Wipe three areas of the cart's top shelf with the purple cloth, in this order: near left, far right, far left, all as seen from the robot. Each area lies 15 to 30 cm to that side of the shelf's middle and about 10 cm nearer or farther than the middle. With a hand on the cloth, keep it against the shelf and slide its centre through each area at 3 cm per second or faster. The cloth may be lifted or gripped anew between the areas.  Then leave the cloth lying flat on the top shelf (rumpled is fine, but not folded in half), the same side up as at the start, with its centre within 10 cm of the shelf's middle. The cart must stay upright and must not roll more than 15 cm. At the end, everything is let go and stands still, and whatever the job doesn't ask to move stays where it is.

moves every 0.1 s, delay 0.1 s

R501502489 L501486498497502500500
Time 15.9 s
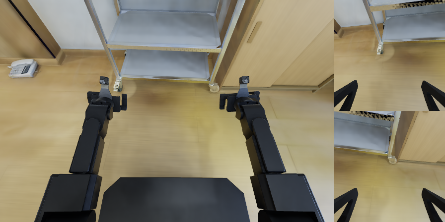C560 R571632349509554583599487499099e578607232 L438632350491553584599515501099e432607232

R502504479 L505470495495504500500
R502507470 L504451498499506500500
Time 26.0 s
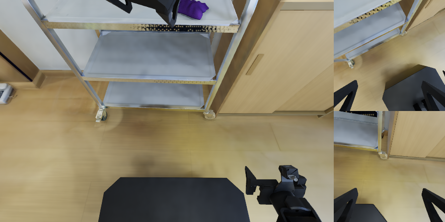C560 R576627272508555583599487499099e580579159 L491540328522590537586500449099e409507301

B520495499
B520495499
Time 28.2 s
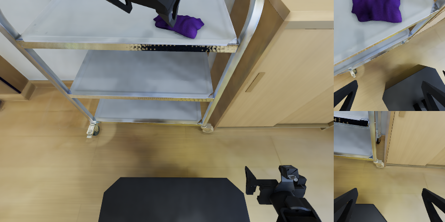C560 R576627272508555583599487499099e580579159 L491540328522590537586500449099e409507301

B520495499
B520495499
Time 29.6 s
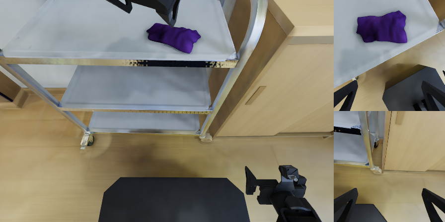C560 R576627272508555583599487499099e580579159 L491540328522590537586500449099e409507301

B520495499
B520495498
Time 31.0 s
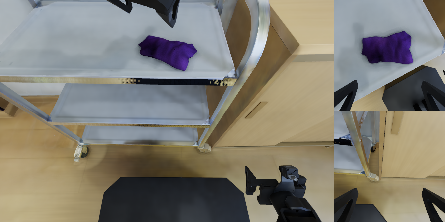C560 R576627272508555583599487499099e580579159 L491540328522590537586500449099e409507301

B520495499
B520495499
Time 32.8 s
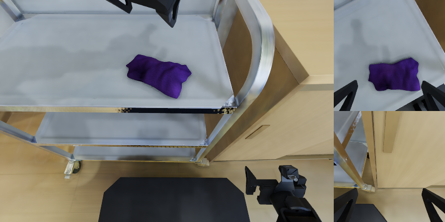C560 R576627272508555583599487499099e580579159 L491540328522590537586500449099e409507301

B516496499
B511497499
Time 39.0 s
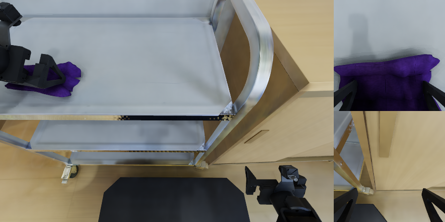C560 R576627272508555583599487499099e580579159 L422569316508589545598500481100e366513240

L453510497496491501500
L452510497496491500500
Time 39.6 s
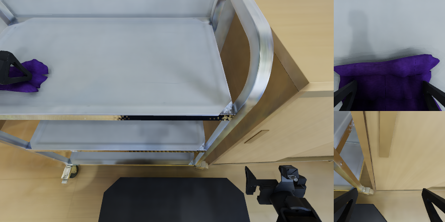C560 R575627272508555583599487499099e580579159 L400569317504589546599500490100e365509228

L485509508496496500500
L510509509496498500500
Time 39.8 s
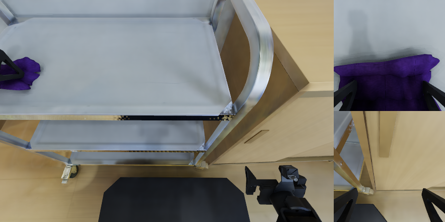C560 R575627272508555583599487499099e580579159 L394569319503589545600501492100e365509227

L527509510497503500500
L540509511498507500500
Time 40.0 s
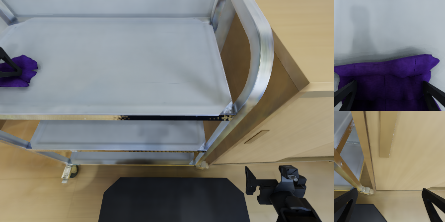C560 R575627272508555583599487499099e580579159 L394569321501590544600501496100e365510230

L546509508497508499500
L552509507497510499500e504519533
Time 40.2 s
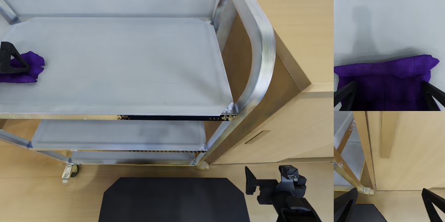C560 R575627272508555583599487499099e580579159 L398569324500589545600502496100e365511235

L553508507497510499500e505521534
L552510506497509497500
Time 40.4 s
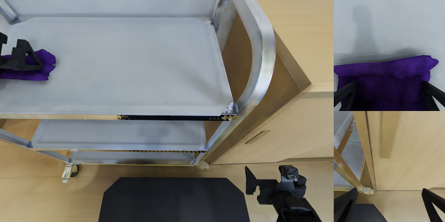C560 R576627272508555583599487499099e580579159 L406569327501590544600502492100e366514241

L548507506498509499500
L548507507498508499500
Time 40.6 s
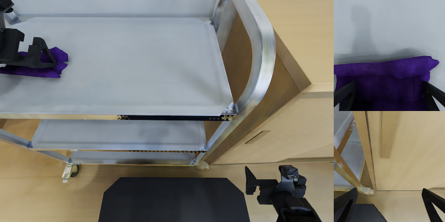C560 R576627272508555583599487499099e580579159 L413569329504590544599501489100e367517247

L549507507498509499500
L547507507498509500500
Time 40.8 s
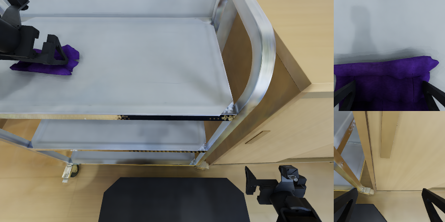C560 R576627272508555583599487499099e580579159 L421569332505590544599501486100e369520254

L545507507498508500500
L545507507498508500500
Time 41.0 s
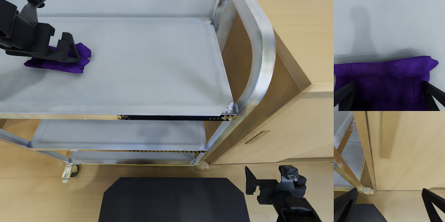C560 R576627272508555583599487499099e580579159 L428569335507590544598501482100e372521260

L543507507497508500500
L541507509497507500500
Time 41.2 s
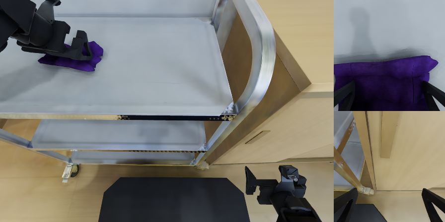C560 R576627272508555583599487499099e580579159 L436569337509590544598501478100e375523267

L539507512498505500500
L537507512498505501500
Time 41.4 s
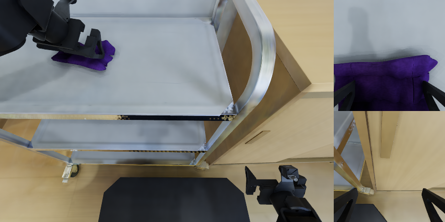C560 R576627272508555583599487499099e580579159 L444569339511590543597500474100e379524273

L536507511498505501500
L536507512498504501500
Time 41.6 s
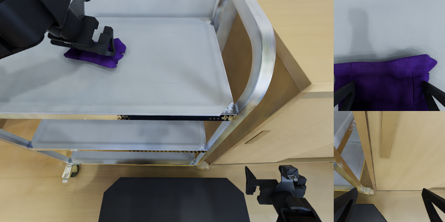C560 R576627272508555583599487499099e580579159 L451569342513590543596500471100e383525279

L536507512498504501500
L536507512498504501500
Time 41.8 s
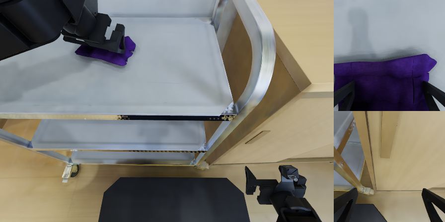C560 R576627272508555583599487499099e580579159 L458569345514590542595500469100e388526285

L535507512498504501500
L535507512498504501500
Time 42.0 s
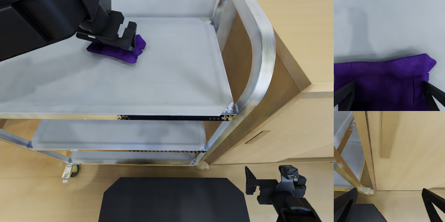C560 R576627272508555583599487499099e580579159 L465569348515590542594500467100e393526290

L535507512498504501500
L536507511498504502500e531495524
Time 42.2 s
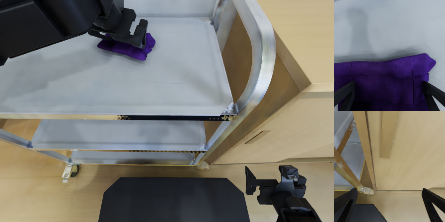C560 R576627272508555583599487499099e580579159 L472569350516590541593500464100e398526295

L535507511498503502500e532493523
L535507511498503502500
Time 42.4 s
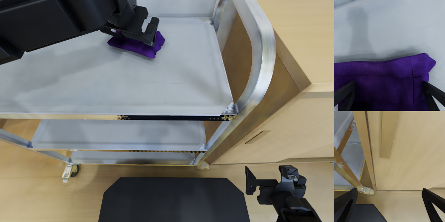C560 R576627272508555583599487499099e580579159 L479569353517590541592500462100e404525299

L535507511498503501500
L535507510498503501500
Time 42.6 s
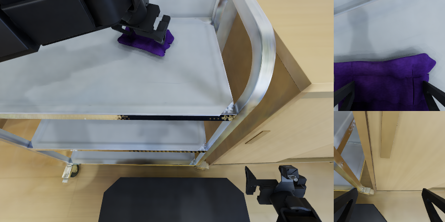C560 R576627272508555583599487499099e580579159 L486569356517590541592500460100e410525303

L536507509499503501500
L537507509499503501500
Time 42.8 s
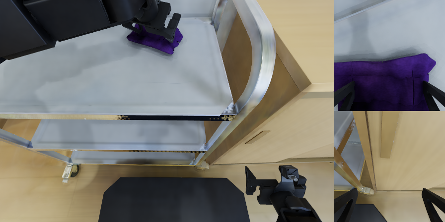C560 R576627272508555583599487499099e580579159 L493569358518590540591500459100e416525306

L536507509498503502500
L535507510498503502500
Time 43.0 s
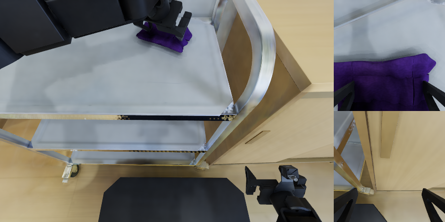C560 R576627272508555583599487499099e580579159 L500569360519590540590500457100e423525309

L535507511498503501500
L531507510
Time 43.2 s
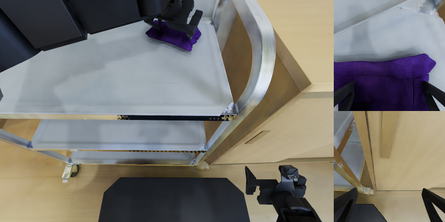C560 R576627272508555583599487499099e580579159 L507569362520590539589500455100e429524311

L505507509
L482507508499498502500
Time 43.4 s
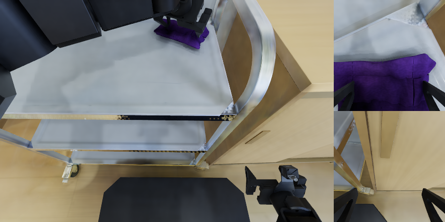C560 R576627272508555583599487499099e580579159 L513569364521590539588500453100e434524313

L464507506499496501500
L454507505499495501500
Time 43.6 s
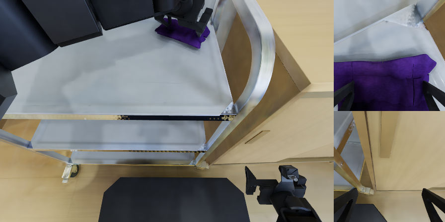C560 R576627272508555583599487499099e580579159 L511569365521590539588500453100e433524312

L453507502498495501500e465498489
L459507498498497501500
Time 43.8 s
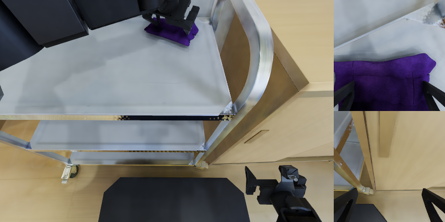C560 R576627272508555583599487499099e580579159 L502569367519590540590500457100e427523311

L460506497499498502500
L459506497499497502500
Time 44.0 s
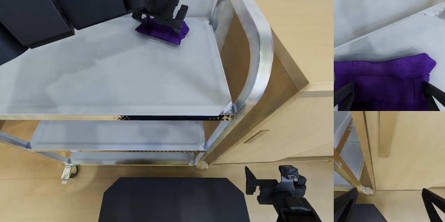C560 R576627272508555583599487499099e580579159 L495569368518590540591500459100e421523309

L459507496498497501500
L460507495498497501500
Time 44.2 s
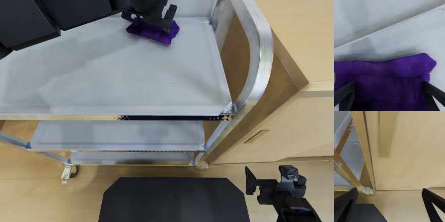C560 R576627272508555583599487499099e580579159 L487569368517590541592501461100e416523306

L459507496498497501500
L460507495498497500500
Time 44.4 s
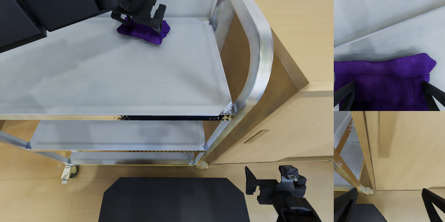C560 R576627272508555583599487499099e580579159 L479569369516590541593501463100e411522303

L460507495498496500500
L462508495498497500500
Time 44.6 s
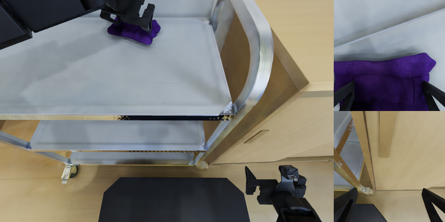C560 R576627272508555583599487499099e580579159 L471569369514590541594501465100e406522300

L463508495498497500500
L462508495498497500500
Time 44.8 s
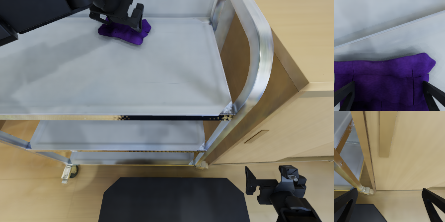C560 R576627272508555583599487499099e580579159 L464569369514590542594501467100e401521297

L461508495498497500500
L460508495498496500500
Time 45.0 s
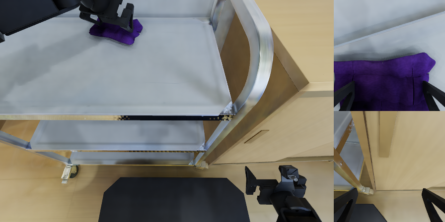C560 R576627272508555583599487499099e580579159 L457569369513590542595501468100e397521294

L460508495498496500500
L459508496498496500500
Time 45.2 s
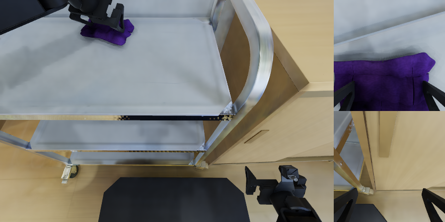C560 R576627272508555583599487499099e580579159 L450569368513590542595501470100e393521291

L457508498498495500500
L455508499498494500500e483507481
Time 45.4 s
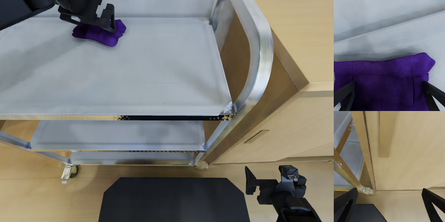C560 R576627272508555583599487499099e580579159 L444569368512590542596501471100e390521287

L455508498498494500500e484507481
L455509498499494500500
